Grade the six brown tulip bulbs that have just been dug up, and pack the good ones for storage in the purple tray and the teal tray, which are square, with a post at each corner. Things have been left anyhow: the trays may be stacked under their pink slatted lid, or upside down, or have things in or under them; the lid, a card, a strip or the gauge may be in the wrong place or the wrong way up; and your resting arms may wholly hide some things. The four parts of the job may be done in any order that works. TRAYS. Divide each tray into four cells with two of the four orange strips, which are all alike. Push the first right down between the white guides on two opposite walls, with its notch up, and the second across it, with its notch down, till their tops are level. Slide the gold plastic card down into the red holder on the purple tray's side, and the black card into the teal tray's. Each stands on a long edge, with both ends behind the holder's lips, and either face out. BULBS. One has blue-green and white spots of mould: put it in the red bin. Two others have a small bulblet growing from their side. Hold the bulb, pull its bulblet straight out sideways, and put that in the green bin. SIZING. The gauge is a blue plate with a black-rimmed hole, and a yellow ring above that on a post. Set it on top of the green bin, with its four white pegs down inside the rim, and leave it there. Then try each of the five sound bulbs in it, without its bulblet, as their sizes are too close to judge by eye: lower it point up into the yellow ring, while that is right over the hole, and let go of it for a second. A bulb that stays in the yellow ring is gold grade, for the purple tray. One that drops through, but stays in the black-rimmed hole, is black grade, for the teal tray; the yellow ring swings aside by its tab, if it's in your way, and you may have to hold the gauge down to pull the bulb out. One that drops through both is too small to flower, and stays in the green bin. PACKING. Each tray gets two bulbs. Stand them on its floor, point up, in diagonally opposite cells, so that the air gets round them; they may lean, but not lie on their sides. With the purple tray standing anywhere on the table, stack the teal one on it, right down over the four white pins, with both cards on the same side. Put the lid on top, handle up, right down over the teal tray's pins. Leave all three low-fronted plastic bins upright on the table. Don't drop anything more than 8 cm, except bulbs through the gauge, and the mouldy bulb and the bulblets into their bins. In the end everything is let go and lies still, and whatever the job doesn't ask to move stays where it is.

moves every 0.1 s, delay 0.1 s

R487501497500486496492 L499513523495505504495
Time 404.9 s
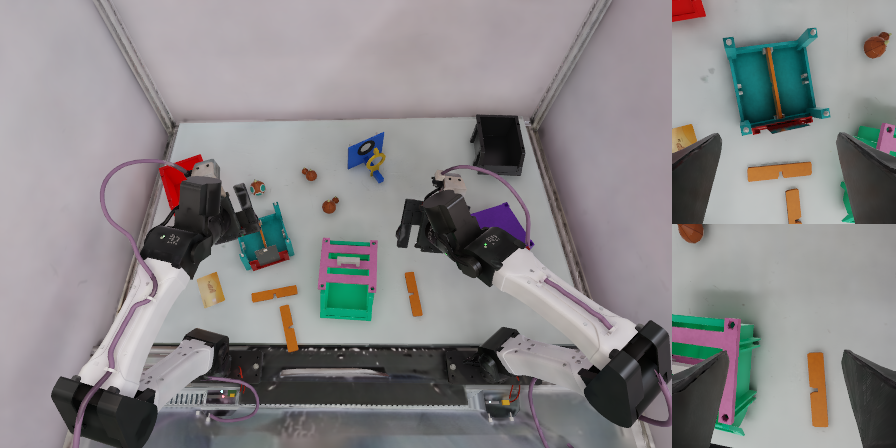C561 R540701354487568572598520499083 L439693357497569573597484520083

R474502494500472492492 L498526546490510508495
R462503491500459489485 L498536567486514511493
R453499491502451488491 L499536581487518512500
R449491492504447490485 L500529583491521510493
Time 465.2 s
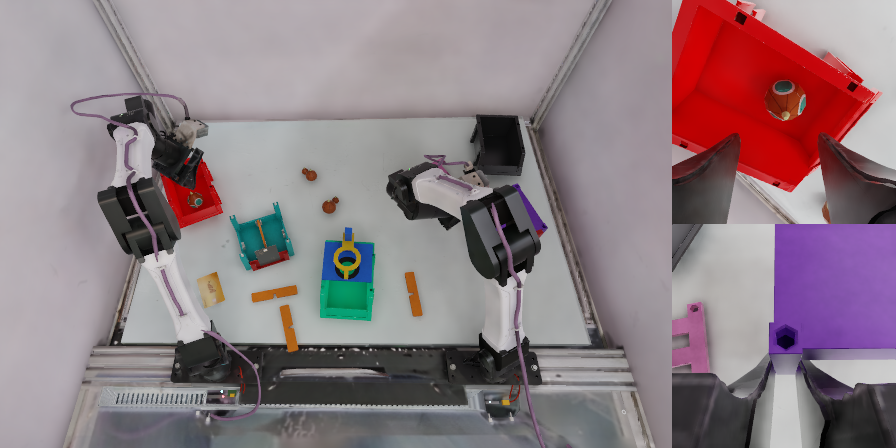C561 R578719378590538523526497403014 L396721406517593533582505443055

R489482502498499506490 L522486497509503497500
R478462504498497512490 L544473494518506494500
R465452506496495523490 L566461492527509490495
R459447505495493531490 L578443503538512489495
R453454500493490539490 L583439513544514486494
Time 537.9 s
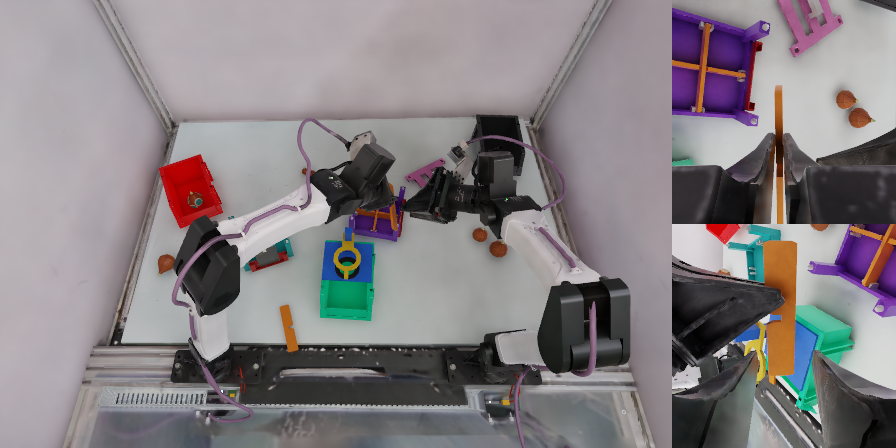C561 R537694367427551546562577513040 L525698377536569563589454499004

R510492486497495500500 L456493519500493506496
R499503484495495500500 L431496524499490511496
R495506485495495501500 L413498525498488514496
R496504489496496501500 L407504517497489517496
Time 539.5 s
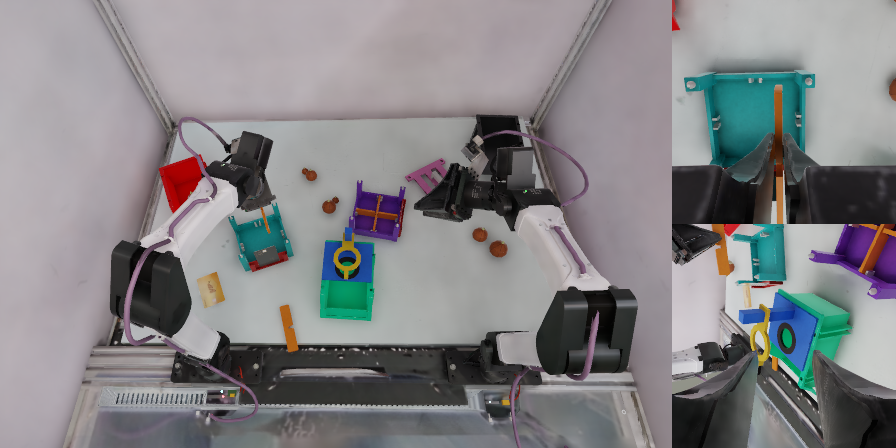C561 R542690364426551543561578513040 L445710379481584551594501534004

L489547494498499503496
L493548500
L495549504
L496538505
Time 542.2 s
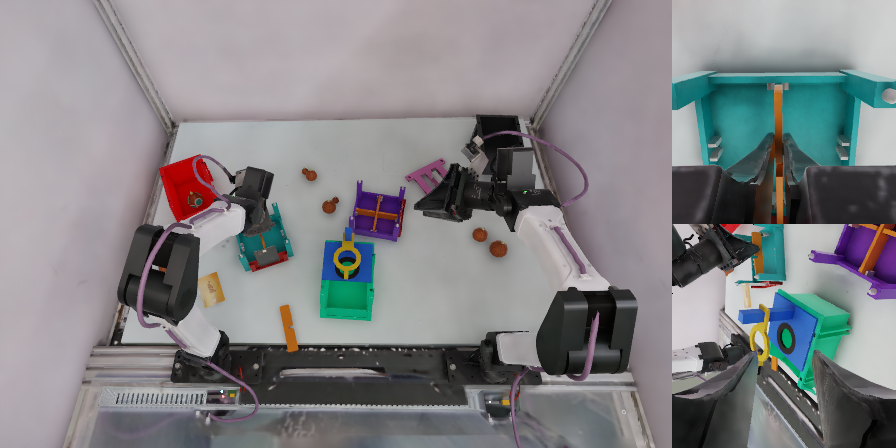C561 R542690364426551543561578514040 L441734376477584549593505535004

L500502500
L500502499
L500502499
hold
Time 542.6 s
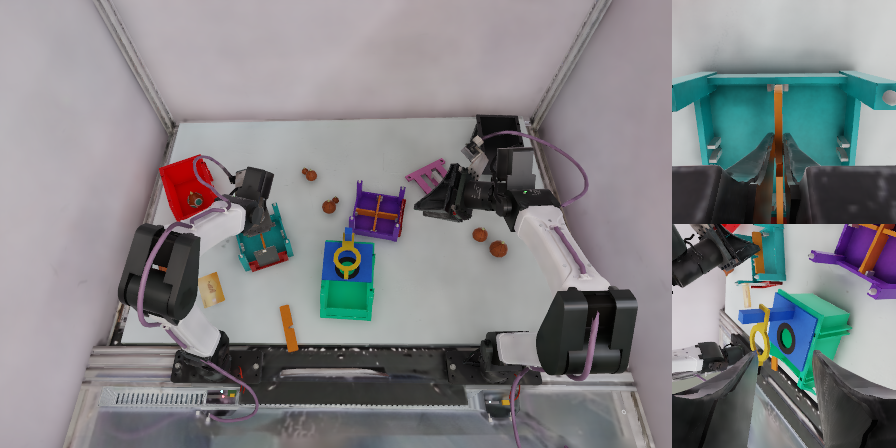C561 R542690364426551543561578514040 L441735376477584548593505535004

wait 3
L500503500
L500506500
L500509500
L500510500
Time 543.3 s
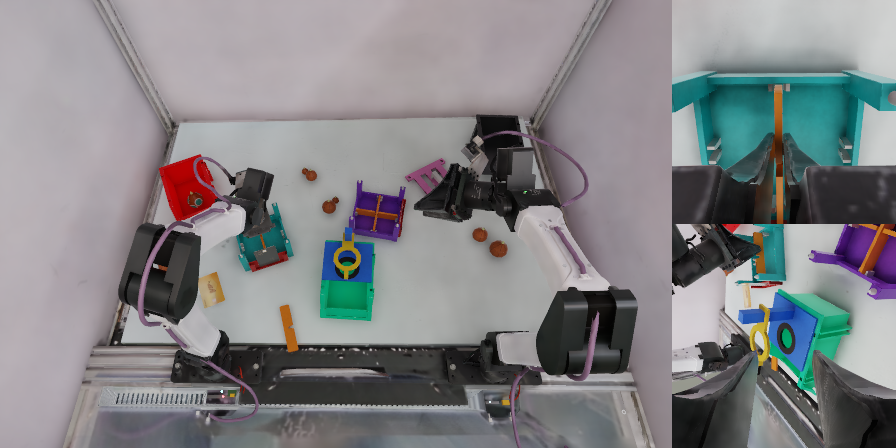C561 R542690364426551543561578514040 L441736376477585548593505536004

L501509501
L501509501
L501506501
L501503501
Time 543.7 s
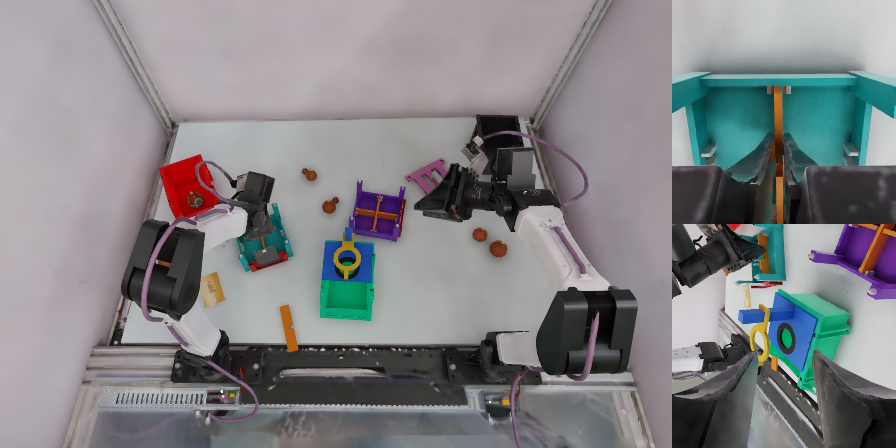C561 R542690364426551543561578514040 L441739376477585548593505536004

L501502501
L501502501
L501502501
L501502501
hold
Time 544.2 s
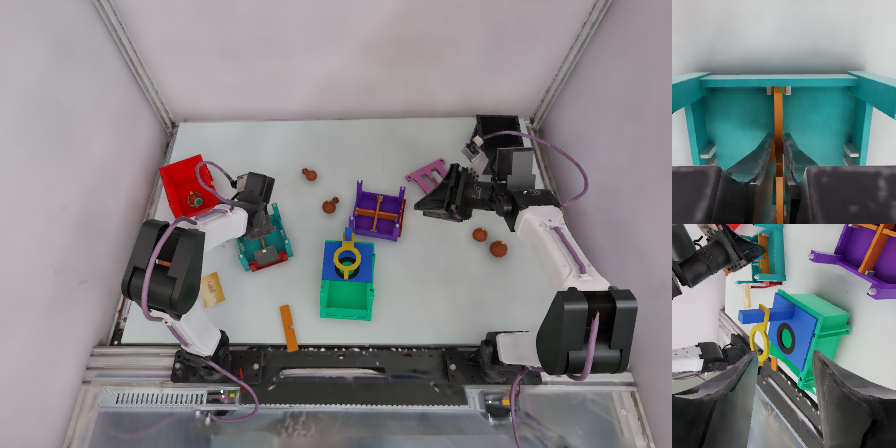C561 R542690364426551543561578514040 L441739376477585548593505535004

hold
hold
hold
hold
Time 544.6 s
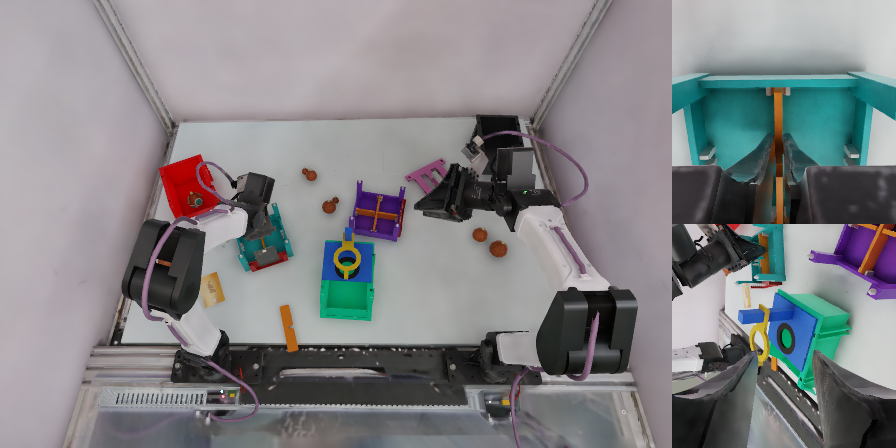C561 R542690364426551543561578513040 L441739376477585548593505535004

L500500500500499500514
L500500500500499500508
L500500500500500500520
L500497498500500500510
R477502488493498493500 L500486497500500500509
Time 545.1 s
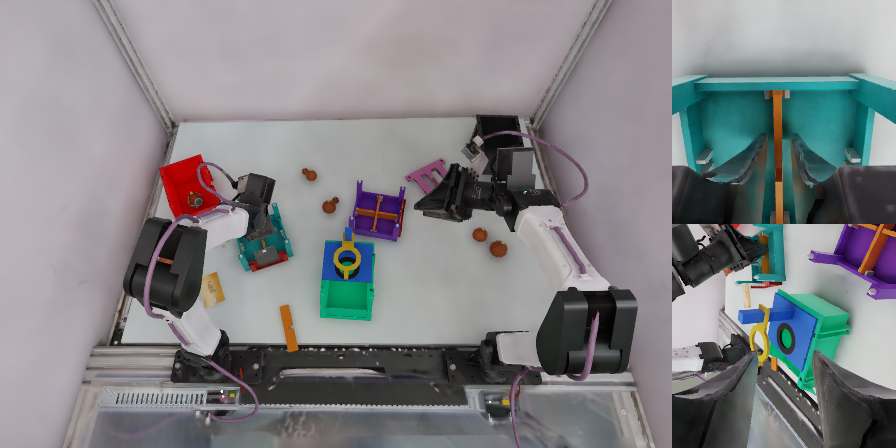C561 R542690364426551543561578513040 L441741376477585548593505535020

R453505476486497487500 L501477495
R434506465481496480500 L501467494
R432503465480498476500 L502457496
R438507470482503472500 L504452500
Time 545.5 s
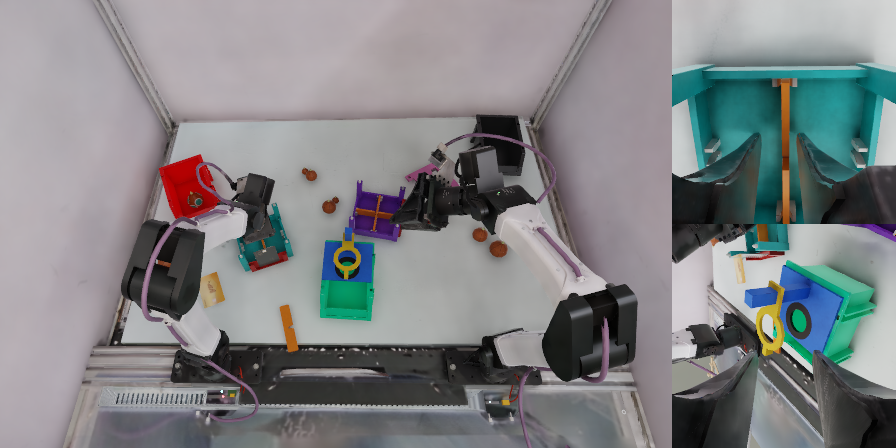C561 R525691354428563530568572514040 L441739374477586546593507535024

R442516472483505468500 L504454501
R444524470487506465500 L489452491502498500500
R446525470492506464500 L474447482503497501500
R448527472498505464500 L463440475505496501500
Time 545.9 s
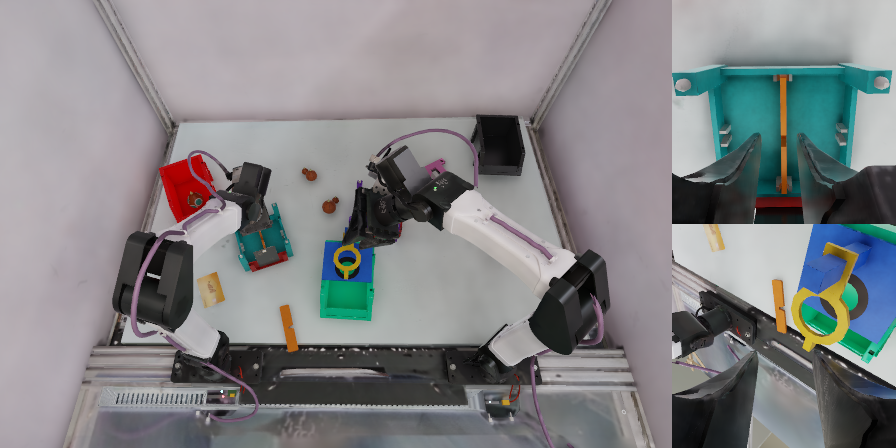C561 R501693342446583517584552512040 L440728374477585548593505536024

R449530474503504465500 L456435474506496502500
R453537477509503467500 L456439471505498502500
R457543478512502468500 L458444470502500503500
R464552482515502471500 L459445470502501502500
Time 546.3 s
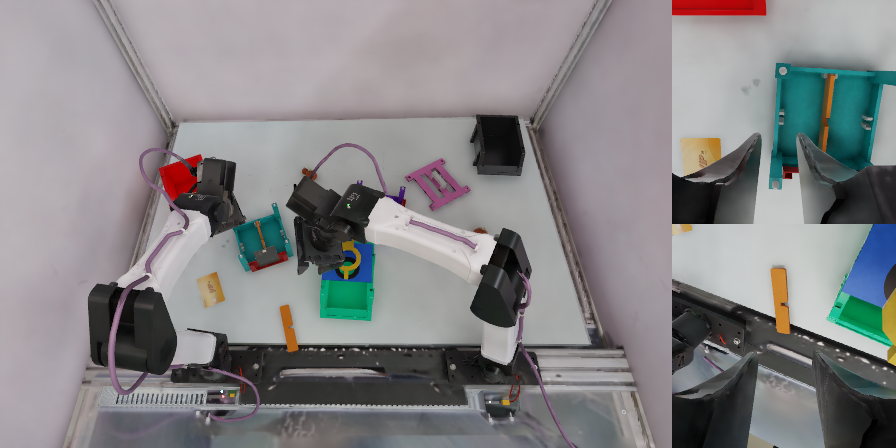C561 R478701330471594517595526519040 L426711367472580552590503543024

R467556486517501475500 L461443471502501502500
R476565492517501479500 L476458478501503501500
R479568497517501483500 L491473485500505501500
R490547504514502489500 L503489491498506500500
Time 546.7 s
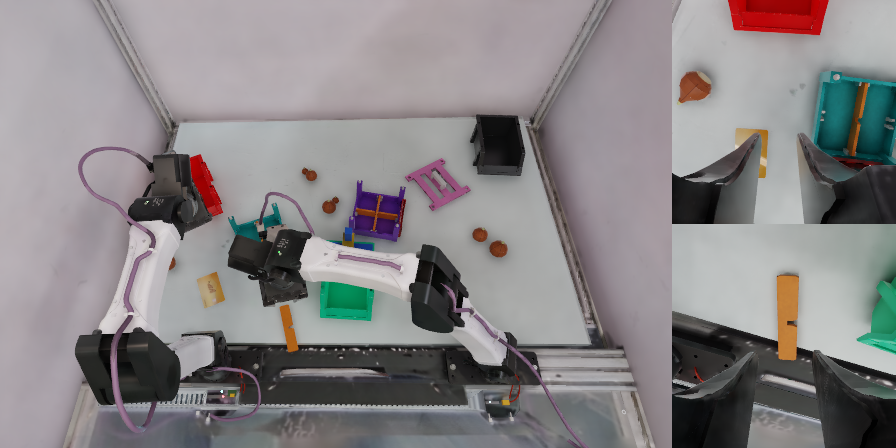C561 R465717322488596527597505526040 L413698361467578554588503548024

R494523511511503495500 L506494493498505499500
R497502515508504499500 L505492496500504499500
R499493516507504501500 L504491497501503499500
R500494514505504500500 L503491499
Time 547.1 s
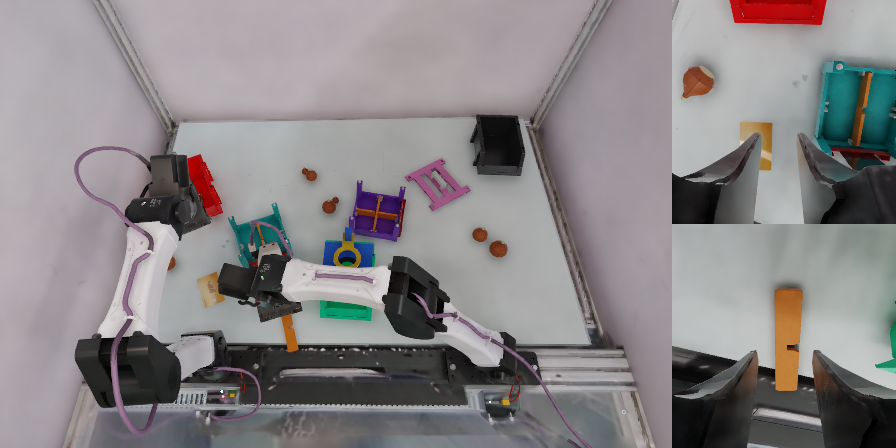C561 R462731319497594534596493527040 L414697359469579553589505545024

R501495512505503500500 L502490500
R501495510504503500500 L501492500
R503498506502502499500 L501496500
R503499503
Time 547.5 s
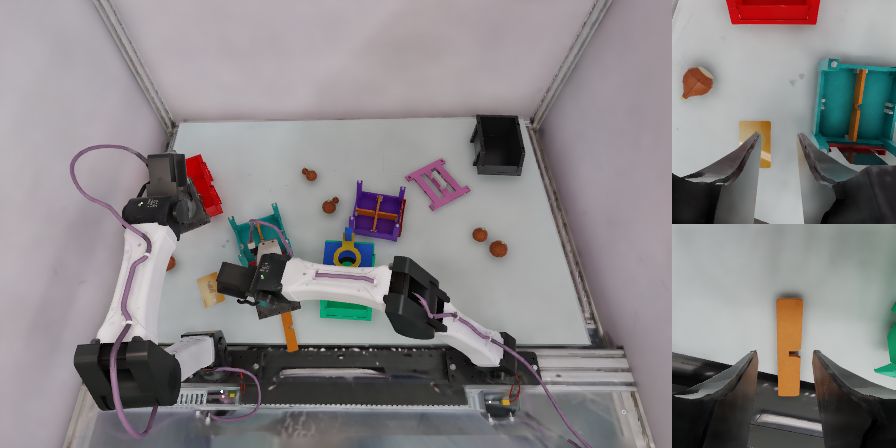C561 R461729321496593537597494525040 L414695359471579554590504543024

R503500501
R503501501
R503502500
R502502500
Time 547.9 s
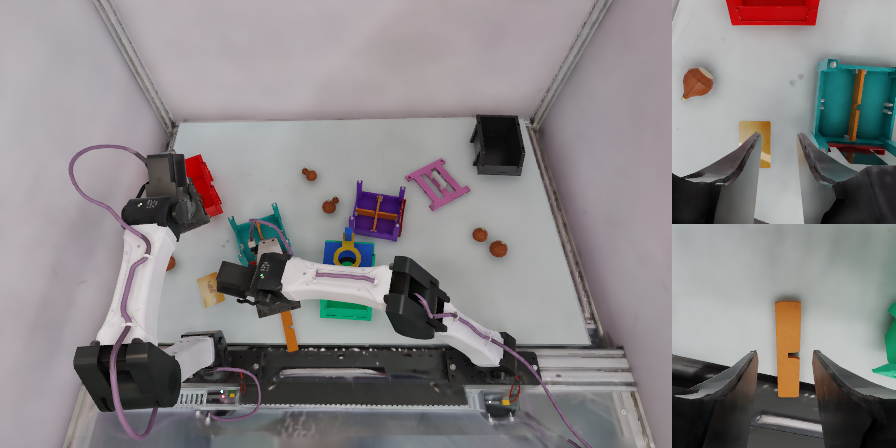C561 R462729322497592538597493524040 L414695359471578555590503543024

R501502500
R500502499
R500502499
R500502499
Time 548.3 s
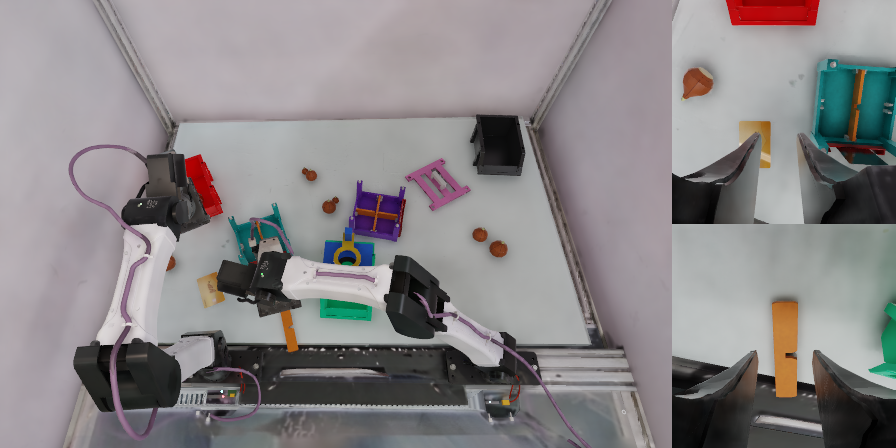C561 R462729322497592538597493524040 L414695359471578555590503543024

R500502499
R500502499
R500502499
R500502499
R500502499
R500502499
R500502499
R500502499
R500513499
R500521500
R500525500
R500525500
R497521501
R497517500
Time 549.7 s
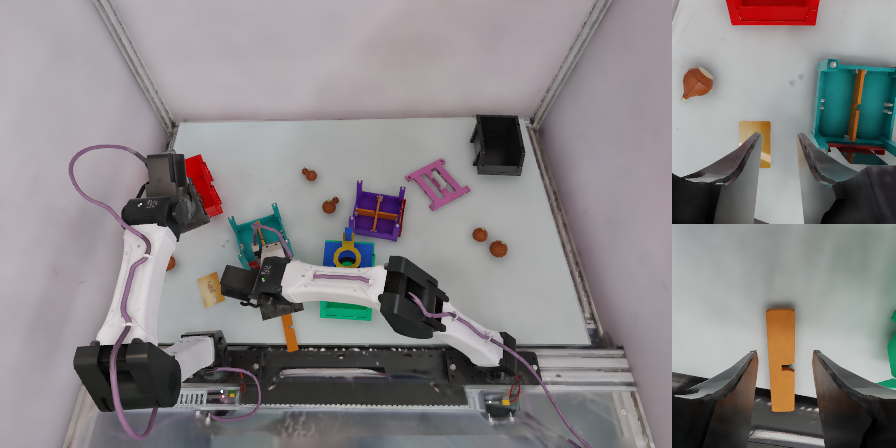C561 R463735322499593538597491524040 L414695359471578555590503543024

R497515500
R498511500
R498511500
R499511500
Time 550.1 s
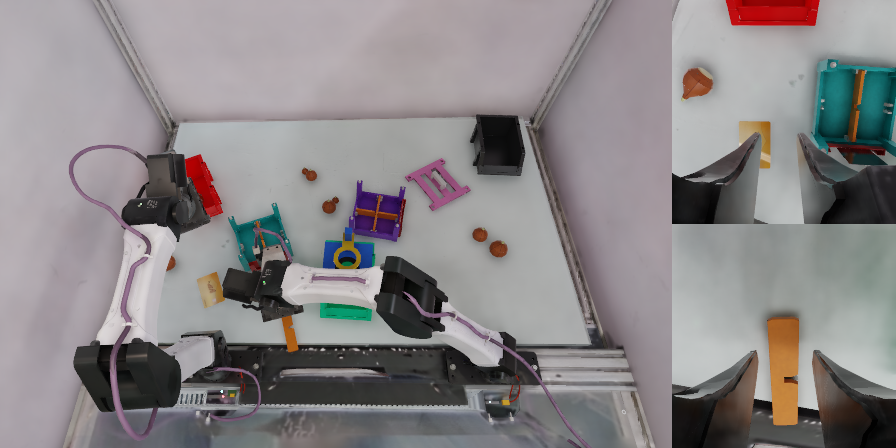C561 R462738322498592538597492524040 L414695359471578555590503543024

R500513499
R501514499
R501511499
R500508499
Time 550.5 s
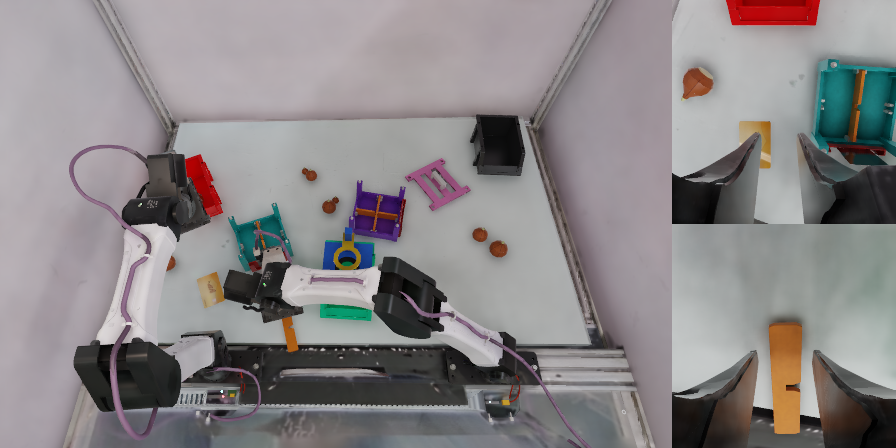C561 R462741322498592538597493524040 L414695359471578555590503543024

R500505499
R500504499
R501504499
R501504499
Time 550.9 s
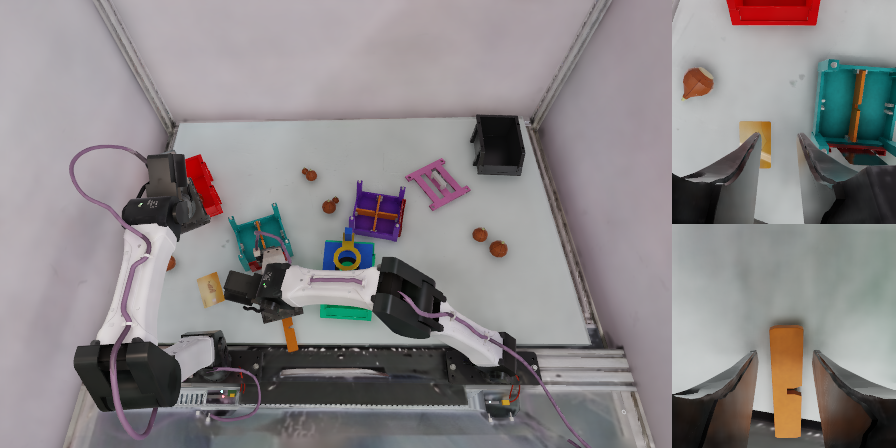C561 R462741322497592538597493524040 L414695359470578555590503543024

R501504499
R501502499
hold
hold
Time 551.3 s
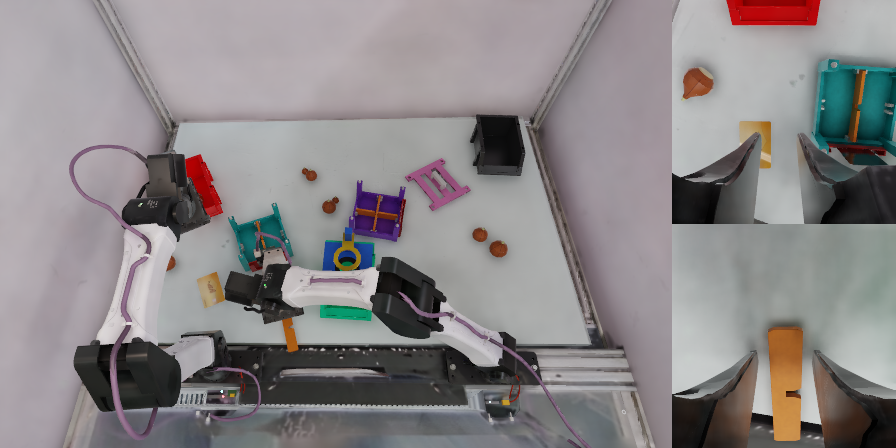C561 R462742322498592538597493524040 L414695359470578555590503543024

hold
hold
R500499500500500500460
R500499500500500500460
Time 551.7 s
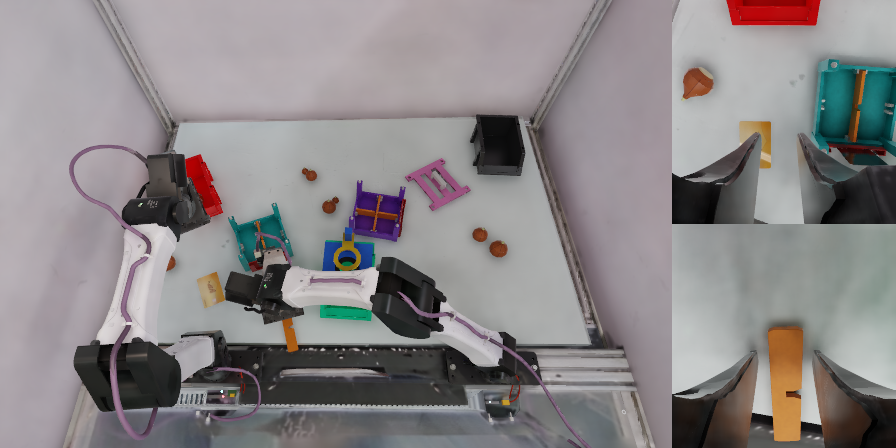C561 R462743322497593538597493524034 L414695359470578555590503543024

R500499500500500500473
R500499500500500500478
R500499500500500500478
R500499500500500500478
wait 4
R499490500
R498480501
R498470501
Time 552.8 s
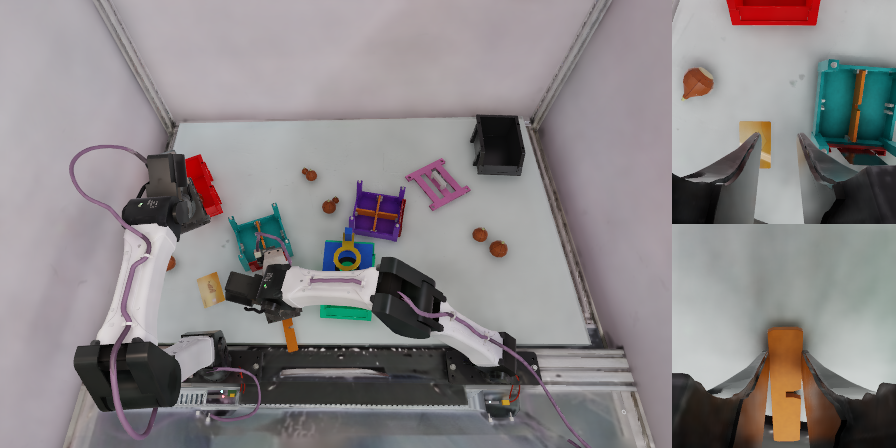C561 R462742322498593538597492524023 L414695359470578555590503543024

R496462501
R505453517500505508490
R514446533498510516490
R521437548498515524490
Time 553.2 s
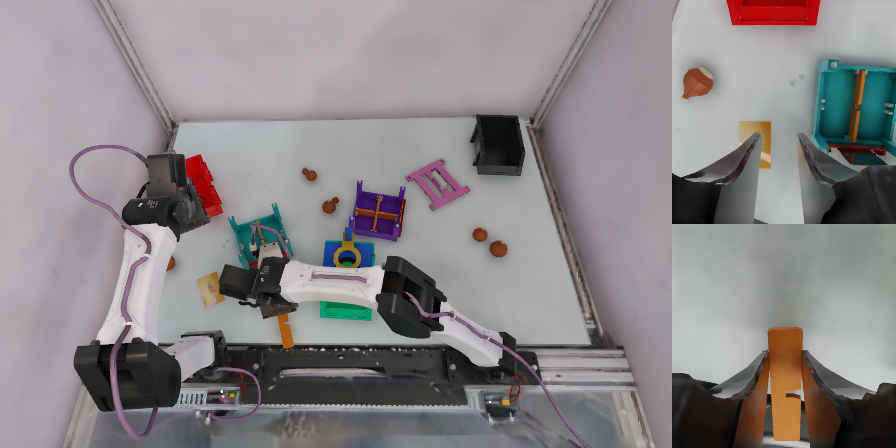C561 R460735322496593538597494524023 L414695359470578555590503544024

R517422559500518532490
R506416562504518539490 L526493504500511492500
R501421558505517541490 L553485508500522483500
R502431556506515540490 L577478512500533475500
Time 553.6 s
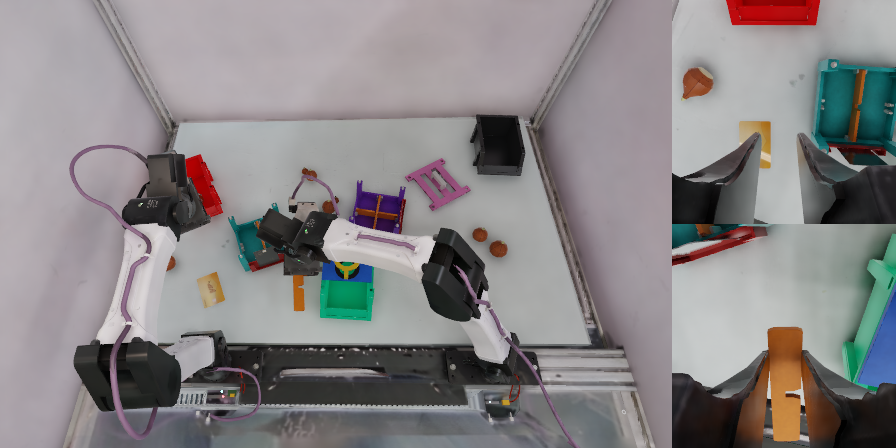C561 R473719343484591538599516503023 L416695360473579555591502542024

R502435557506515539490 L591469513501539470500
R502435560509514540490 L595467510502541468500
R503432565511514541490 L597467506501543467500
R505431567515513542490 L598467504501544467500
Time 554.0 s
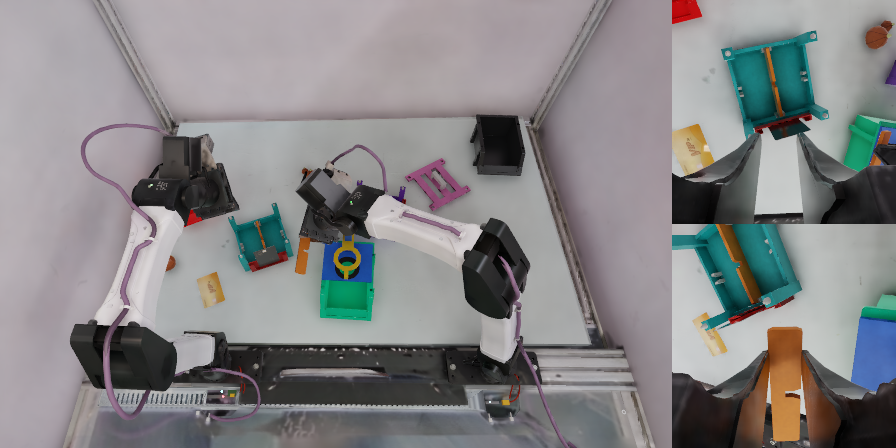C561 R479707360465582545589544488023 L439690366511581558597478512024

R505430568518512543490 L598463504502545466500
R498440548516508534490 L572468500503534474500
R491448527513503525490 L545472498504523482500
R486454509510499517490 L522476496505513489500
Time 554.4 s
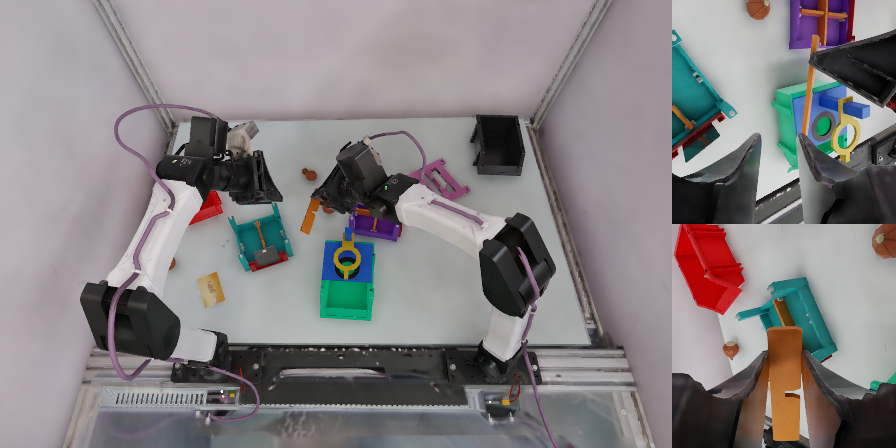C561 R486699379453567558571567480023 L463687369549575545587454482024

R484461499508497513490 L513478497506509492500
R488466497507498511490 L510481498506507494500
R490468497507498509490 L508482498505506495500
R492471497506499508490 L507484498505505496500
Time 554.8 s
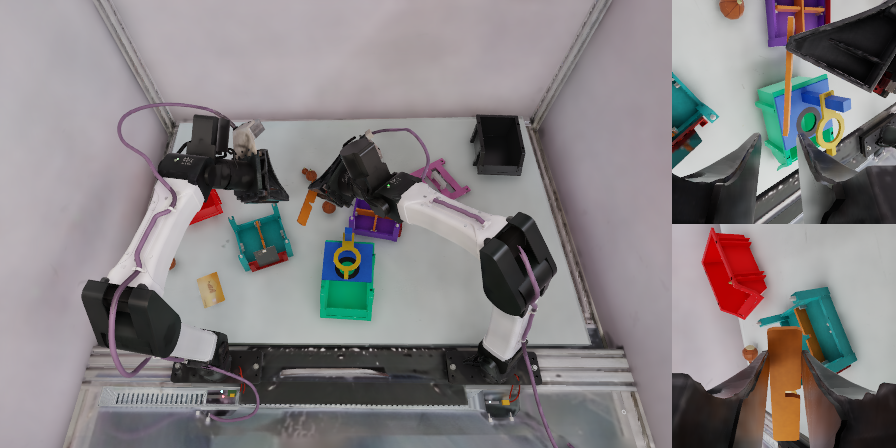C561 R484695381448561560566573483023 L466685369555571543583449477024

R494478498504499506490 L504487499504504497500
R497489500502500503490 L502494498502502499500
L500497498
R500505501 L500498498
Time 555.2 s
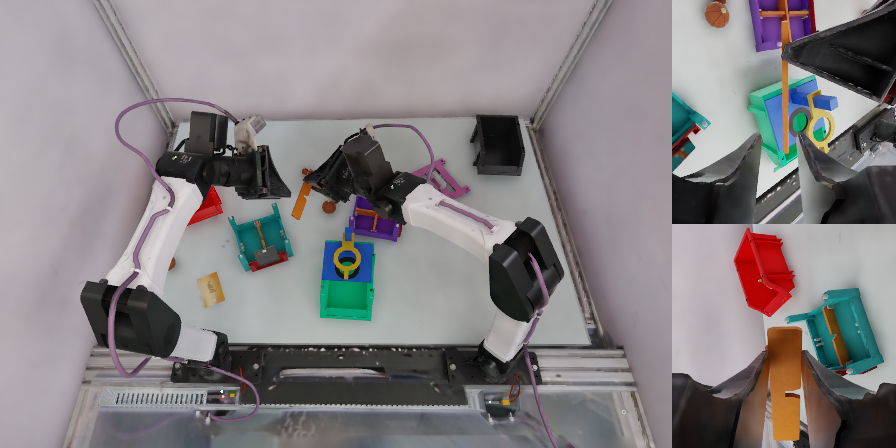C561 R482687380444554563561578487023 L468682369559568543580447472024

R501506501 L499498499
R501506501 L499499499
R500505500
R500505500
R500506500
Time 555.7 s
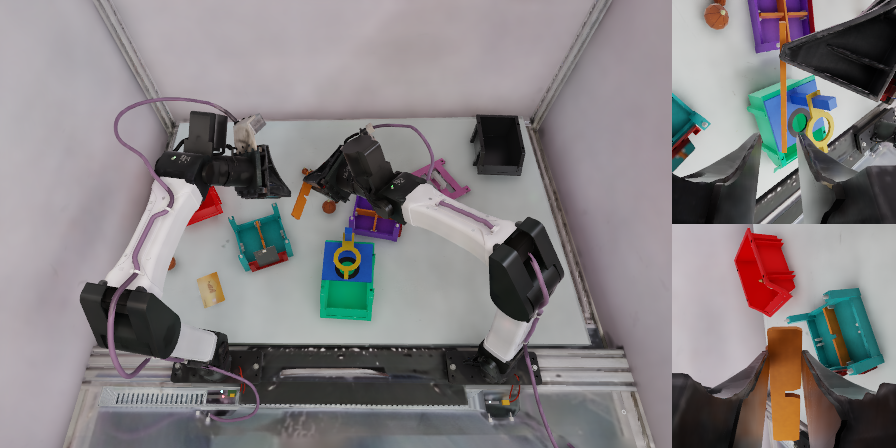C561 R482687380444554563561579487023 L468681369559567544580448472024

R500505500
R500505500 L499502500
R500505500 L499502499
R500505500
R500504500
R500504500
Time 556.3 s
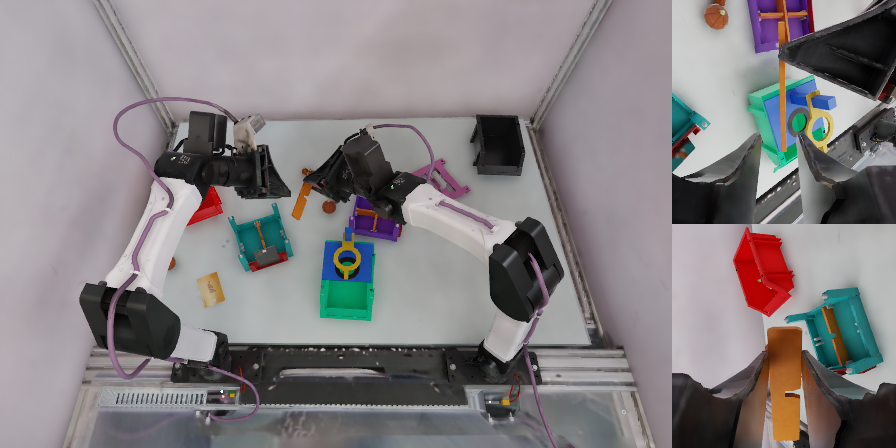C561 R482687380444554563561578487023 L468681369559567544580448472024

R500503501
R500502501
hold
hold
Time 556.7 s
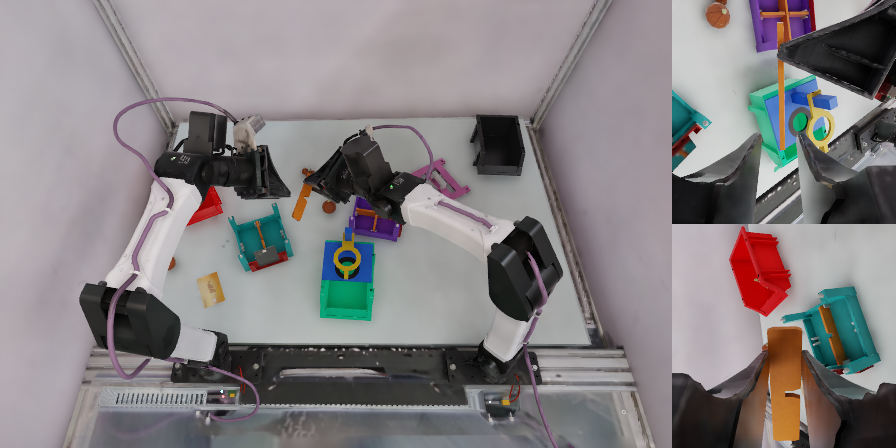C561 R482688380444555562562578486023 L467681369559568544581448472024

R500498500
R500498500
R500498500 L506508501
L511513501498501500500
L513517502
R500498500 L512519503
L509520506
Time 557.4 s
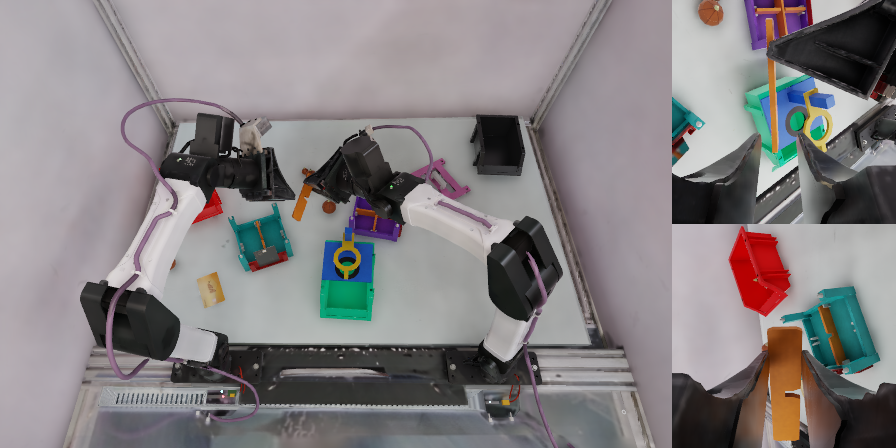C561 R482688380444555562562578486023 L470682368559568543580448471024

L508518507
L507516507499498500500
L507515507
L507516507
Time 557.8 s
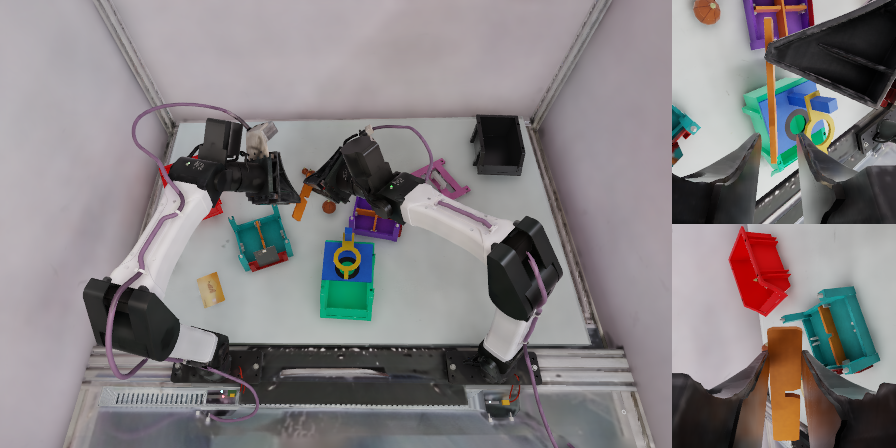C561 R482688380444555562562578486023 L472685368559569542581448471024

L507517506
L505517506
L503515506
L502512506
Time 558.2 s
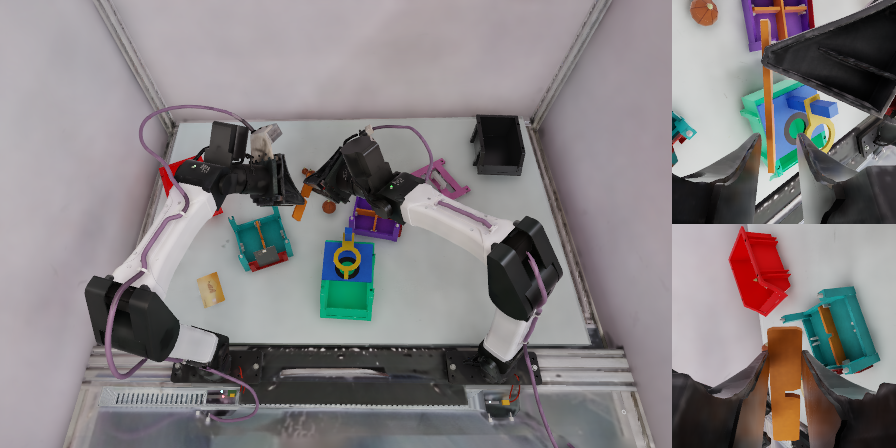C561 R482688380444555562562578486023 L474687368559569542581448472024

L501511505
L501511505
L501511504
L501508503
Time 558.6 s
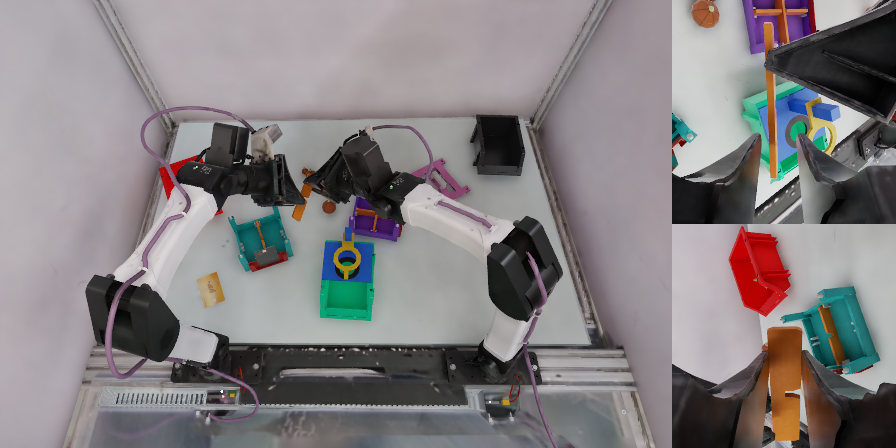C561 R482688380444555562562578486023 L475688369559568543581448472024

L500505502
L500502501
hold
hold
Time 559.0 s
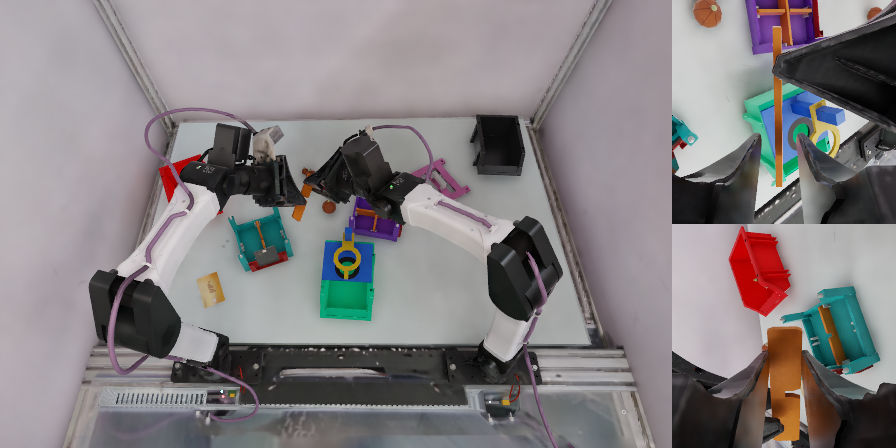C561 R482688380444555562562578486023 L475690369559569542581448473024

hold
L500500499500501500475
L500500499500501500475
L500500499500501500484
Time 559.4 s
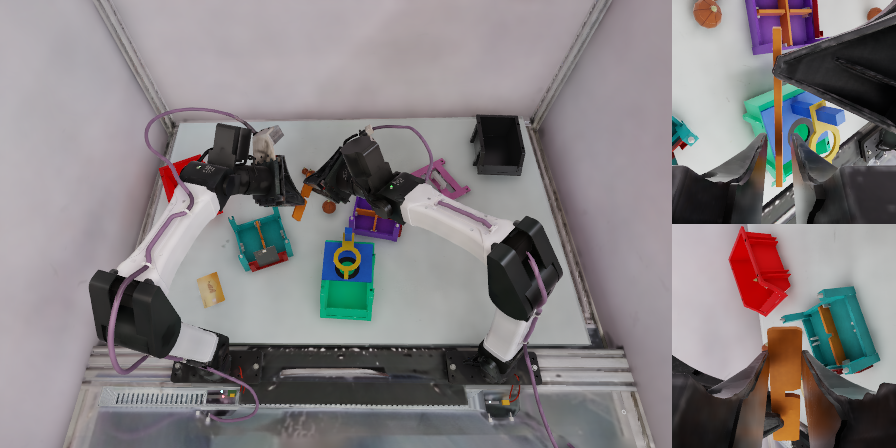C561 R482688380444555562562578486023 L475690370559569542581448473010

hold
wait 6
R500499500500500500518
R500499500500500500518
R499499500500500500517
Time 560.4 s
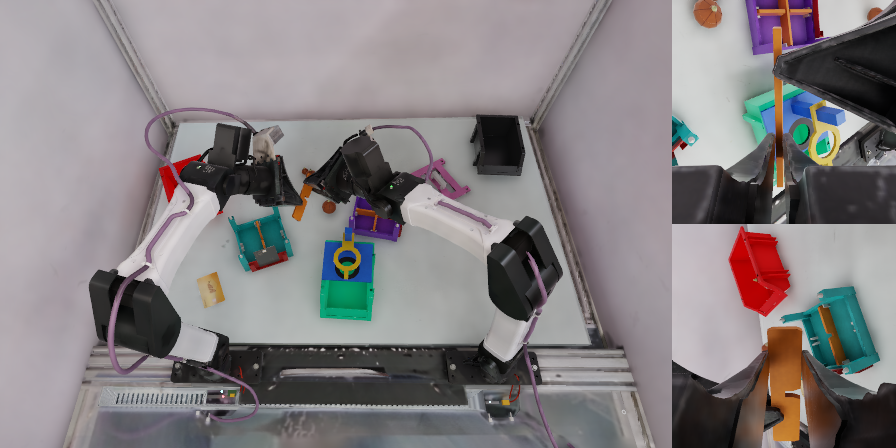C561 R482688380444555562562578486031 L475690370559569542581448473004

hold
hold
hold
hold
R508494497
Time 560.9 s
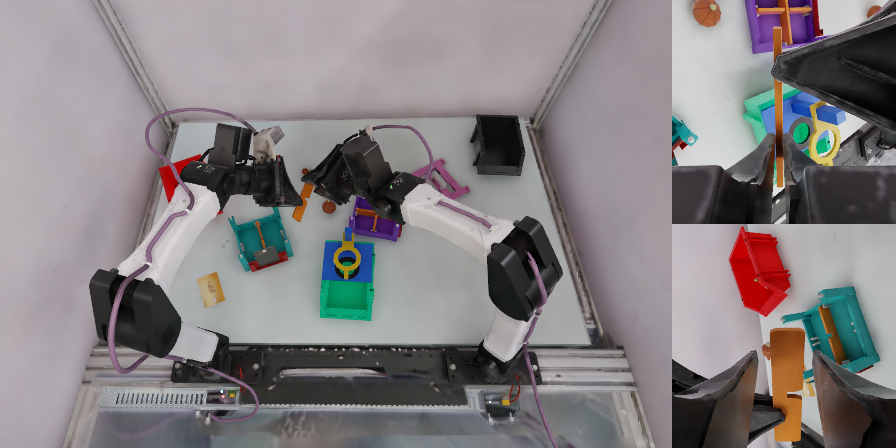C561 R482688380444555562562578486040 L475690369559569542581448472004

R516489494
R527482489
R537476486
R532485487 L485517504505509509496
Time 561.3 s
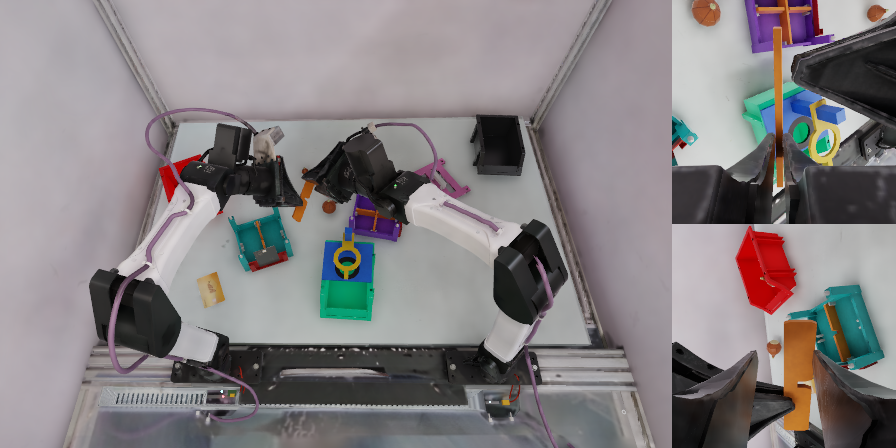C561 R484683379443553563560579488040 L475691369559569542581448472004

R525501492498500497500 L470535507511518517496
R514518495496499495500 L457551508515527523496
R509529497495499493500 L448560508516532526496
R508527497495499494500 L448561503516536526496
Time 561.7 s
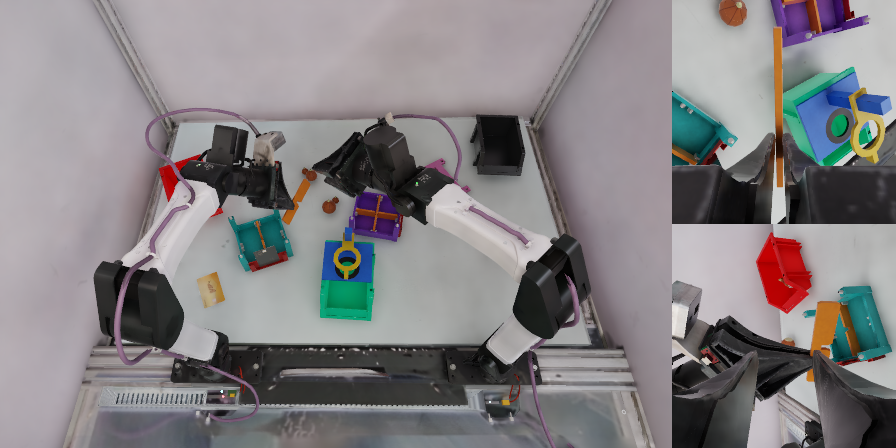C561 R490674377442549565557581489040 L468699371555573539582462456004

R507524498496499494500 L450557500517540525496
R506521498496499495500 L454551497516541522496
R504514500498500497500 L456546496515540520496
R502507502 L463541495513536516496
